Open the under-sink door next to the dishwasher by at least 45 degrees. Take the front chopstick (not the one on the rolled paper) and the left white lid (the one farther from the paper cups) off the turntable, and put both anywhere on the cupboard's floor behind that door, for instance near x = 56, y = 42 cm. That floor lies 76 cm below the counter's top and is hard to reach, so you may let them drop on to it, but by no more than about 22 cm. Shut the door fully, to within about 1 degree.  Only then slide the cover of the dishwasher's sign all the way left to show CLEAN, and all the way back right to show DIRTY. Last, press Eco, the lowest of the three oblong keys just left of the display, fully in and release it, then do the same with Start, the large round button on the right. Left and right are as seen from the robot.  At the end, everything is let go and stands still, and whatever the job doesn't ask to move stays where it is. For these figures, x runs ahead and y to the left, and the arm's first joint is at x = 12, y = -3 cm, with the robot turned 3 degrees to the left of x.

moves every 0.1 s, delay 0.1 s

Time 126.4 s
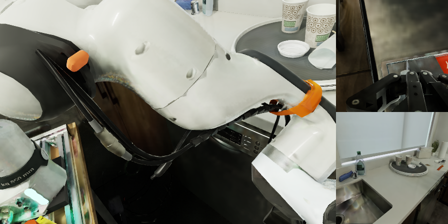C543 R561657324521581554427476564000e459527313

R512497508
R511497509
R511497509
R511497509
R511497509
R511496509
R500496503
R490496497
R476495500
R461493504
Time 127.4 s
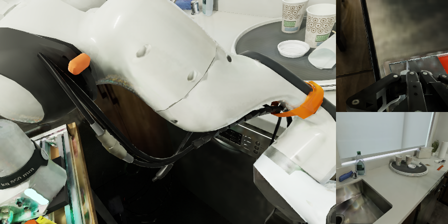C543 R561657323521581555427476564000e459527313

R451492506
R447488513
R445485519
R444483524497501500500
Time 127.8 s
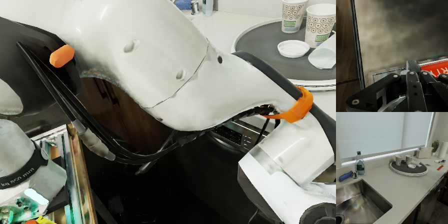C543 R553658325521580556427475564000e458523312

R455484518497501501500
R455484519496500501500
R454484519496500501500
R451484523496501500500
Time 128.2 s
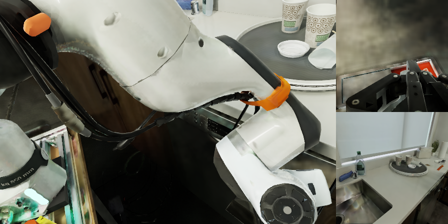C543 R542655333521580556428474564000e454513313

R459487516496501500500
R458486517496500501500
R457485518496500501500
R453485522496500501500
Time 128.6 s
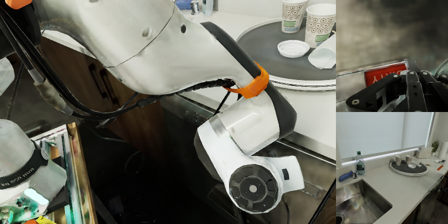C543 R533653340522580556428474564000e451507315

R461487516496500501500
R460486517496500501500
R459486518496500500500
R455485522496501500500
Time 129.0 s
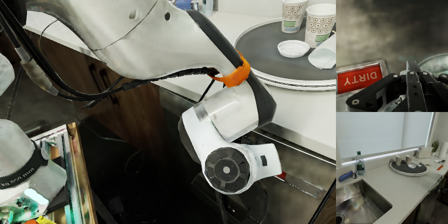C543 R524651348521580557428474564000e448502317

R462488515496500500500
R461487516495500501500
R461487517495500501500
R457487522495500501500
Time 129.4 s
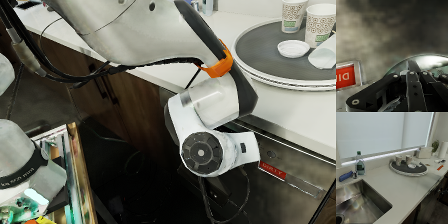C543 R516649356522579557428474564000e445498319

R464489514495500501500
R463489516495500501500
R465490517495500500500
R465491519495500500500
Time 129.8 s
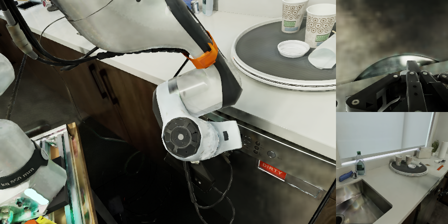C543 R509646364522579557428473564000e443495322

R468492515494499501500
R473493513494499501500
R478494510494499501500
R481495508494499500500
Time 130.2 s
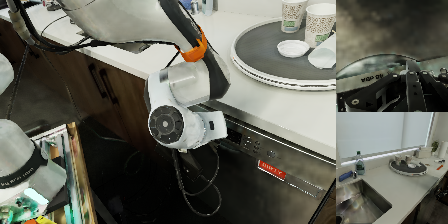C543 R503645372522579558428473564000e441493324

R483496505494499500500
R484496503494499501500
R485497498494499501500
R488497497495500501500
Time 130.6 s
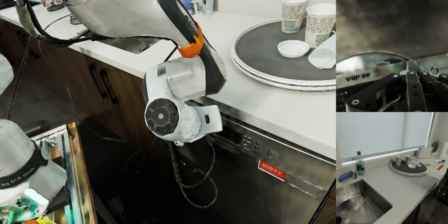C543 R501645376522579557428474564000e441492326

R490497497495500501500
R492497498495500501500
R493497501495500501500
R493497500495500501500
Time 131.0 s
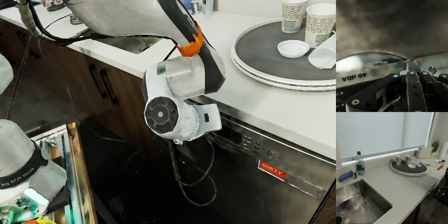C543 R501645377522579557428473564000e441492327

R494497498495500501500
R495497497495500500500
R495497496495500500500
R495497496495500500500
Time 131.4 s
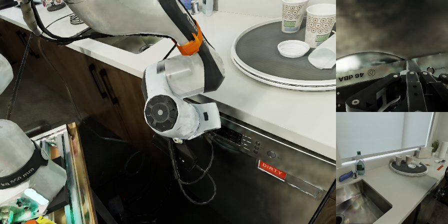C543 R500645378522579557428473564000e441492327

R495497496495500500500
R495497496496500500500
R495497497497500500500
R495498496
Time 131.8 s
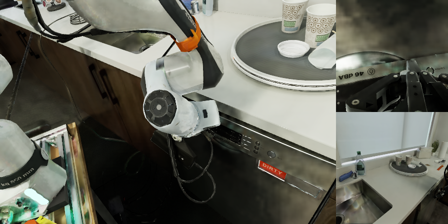C543 R500644378522581555428476565000e441492329

R496499496
R497500496
R498501497
R499502498
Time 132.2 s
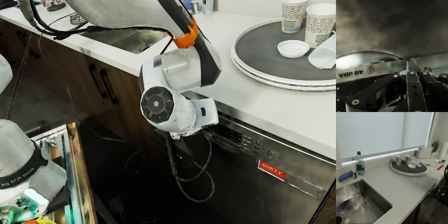C543 R499643377522582554428477565000e440491329

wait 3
R501500502
R501500502
R501500502
R501500502
R501500502
R501500502
hold
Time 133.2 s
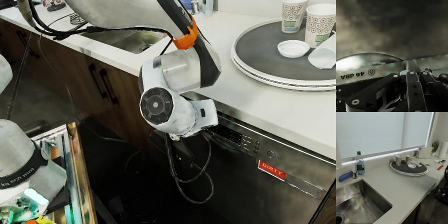C543 R499644377522582553428477565000e440491329

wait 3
R503501503
R505501505
R507501507
R508502508
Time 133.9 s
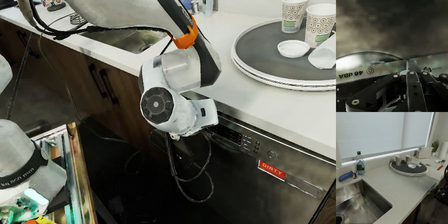C543 R499643378522581554428476565000e440491329

R507503507
R508504507
R510504508
R510504509
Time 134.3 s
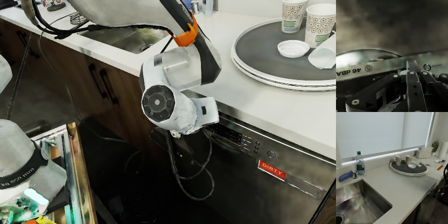C543 R500643379522581554428476565000e440491330

R510504509
R510503509
R510503509
R510503509
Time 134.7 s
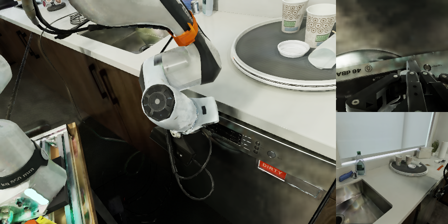C543 R500643379522581554428476566000e440491330

R511503509
R511503509
R511503509
R511503509
R505503497
R499503485
R503502471
R508501458
R510499450
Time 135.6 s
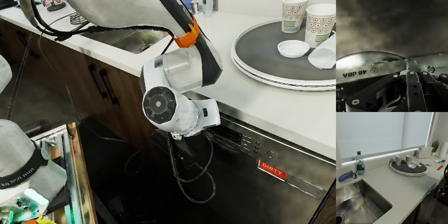C543 R501644375522582553428477566000e440491329

R508498460
R513495464
R519493467
R526492466
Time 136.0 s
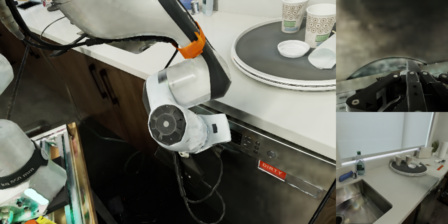C543 R505644363522582553428476566000e439491325

R524493471
R527494470
R530495470
R534496468
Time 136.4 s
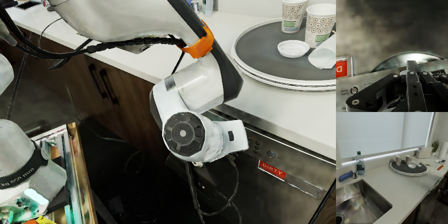C543 R512642354522582553428477565000e439491323

R530498473
R532501473
R535504474
R538505473
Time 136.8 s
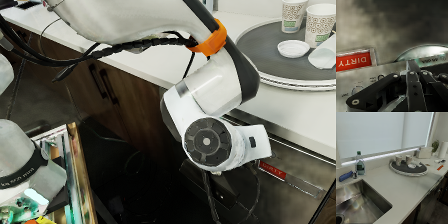C543 R521639347522582553428477566000e440492321

R534505476
R532506482
R528507487
R526507491
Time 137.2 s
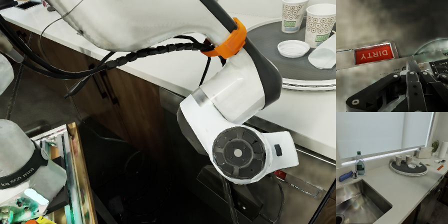C543 R529638341522582553428477566000e443495319

R522508493
R519508494
R514508495
R512507497
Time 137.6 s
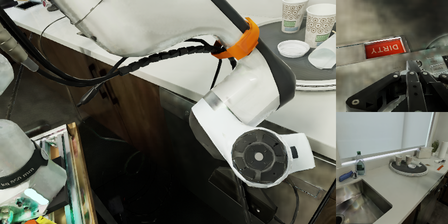C543 R536638339523581554428477566000e445498319

R511507499
R511506501
R511506501
R510507501
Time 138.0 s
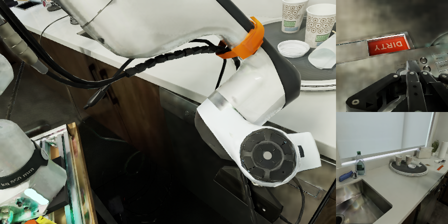C543 R539639340523581554428477566000e446499319

R507507499
R505507497
R503507496
R503507496
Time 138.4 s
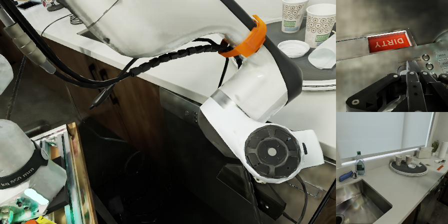C543 R540639341523581554428477566000e447500319

R502506496
R502506497
R502505497
R502504498
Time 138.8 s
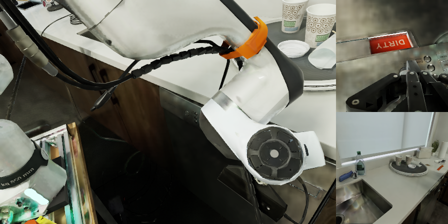C543 R540640340522581554428477565000e447501319

R501502499
hold
hold
hold
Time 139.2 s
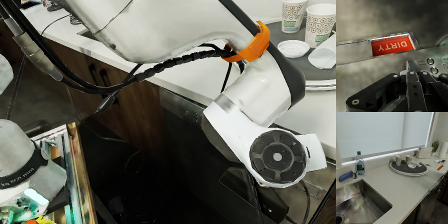C543 R541641340522582554428476565000e448502319

R502499503
R504499505
R506499507
R507500509
R506501508
R507501508
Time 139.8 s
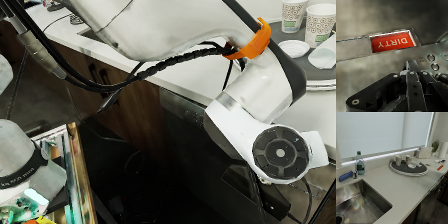C543 R542640341522582554428476565000e448502319

R509501510
R509501511
R509501511
R509501511
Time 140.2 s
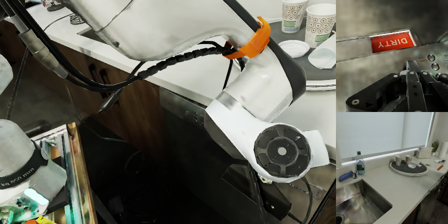C543 R542640341521582553428476565000e448502319

R509501511
R509501511
R509501511
R509501511
R509501511
R509501511
R499501500
R489501489
R478496480501500499514
R468490472501500499513
R468487475501500499510
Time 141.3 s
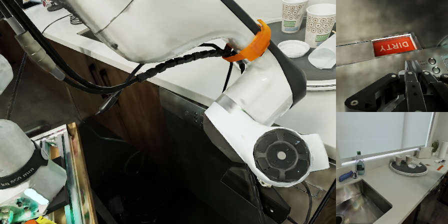C543 R541641338521582553428476566009e448502319

R463470478501500499536
R459455482501499498536
R454442483500499498540
R449435482500499498540
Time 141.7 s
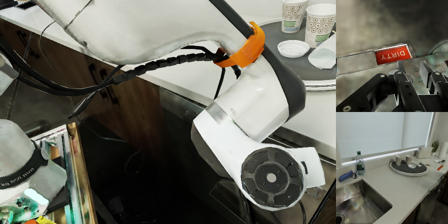C543 R534636330521582554429474566032e443496316

R457449488499499498540
R466466494499498498540
R475484500499498499532
R482495502499498499523
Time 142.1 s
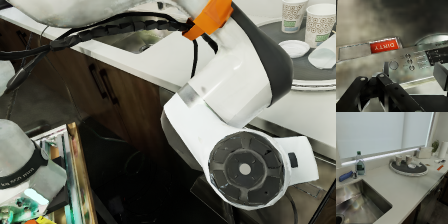C543 R526622326522581554429475566069e433486318

R486499502499498499514
R489499501
R492497500
R495495499
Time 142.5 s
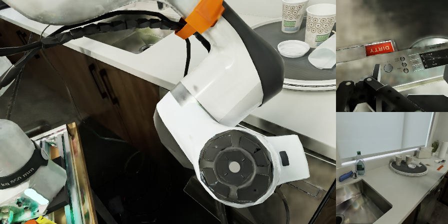C543 R523622327521582554428475565088e431485318

R498495499
R501497499
hold
R503502500
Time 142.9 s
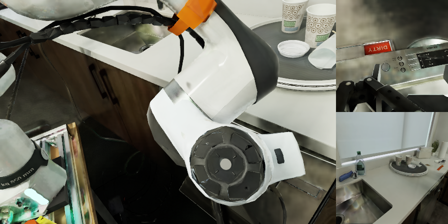C543 R521621326521582554427476564088e429483318

R502503500
R502503500
R502502500
R503502500
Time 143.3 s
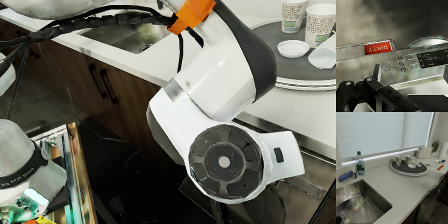C543 R521621326521582553427477565088e429483318

R502502500
R502502500
R502502500
R502502500
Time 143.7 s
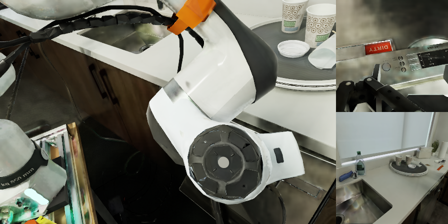C543 R522621326522582553428477565088e429483318

R502501500
R502501500
R502500500
R503500500
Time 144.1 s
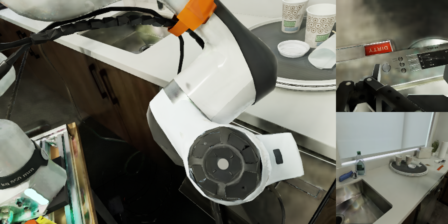C543 R522621326522582553428477565088e429484318

R503499500
R502499500
hold
hold
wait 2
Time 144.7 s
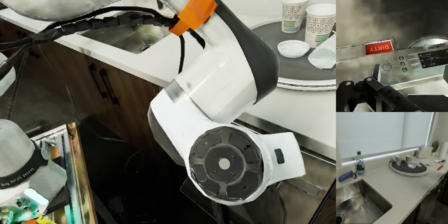C543 R522621326522582553428477565088e429484318

hold
hold
hold
hold
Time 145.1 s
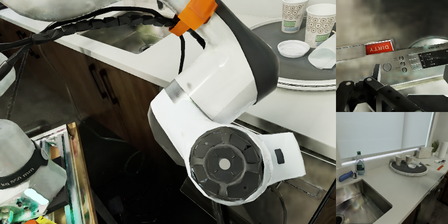C543 R522621326522582553428477565088e429484318

hold
hold
hold
hold
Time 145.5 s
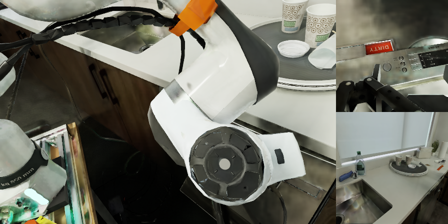C543 R522621326522582553428477565088e429484318

done
